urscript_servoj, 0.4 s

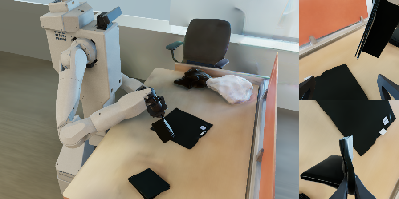R joints -25 -52 31 121 19 -11 79, 490 -162 260, 20 43 -88, 79 45 41, 9. L joints -24 19 -18 -119 -5 -1 15, 427 22 161, 76 -65 -4, -64 -73 -24, 84. Camera 862 -1466 1298, -27 78 -56, 95 32 0
servoj([-0.4391, -0.9099, 0.5373, 2.1032, 0.3257, -0.1847, 1.3841]) # right
rq_move(229) # right
servoj([-0.4203, 0.3273, -0.3133, -2.0743, -0.0939, -0.0251, 0.2680]) # left
rq_move(16) # left

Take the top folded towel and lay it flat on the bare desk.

servoj([-0.4834, -0.8812, 0.5989, 2.1063, 0.3304, -0.1661, 1.3677]) # right
rq_move(255) # right
servoj([-0.3743, 0.3404, -0.3542, -2.0492, -0.1186, -0.0681, 0.3056]) # left
rq_move(15) # left
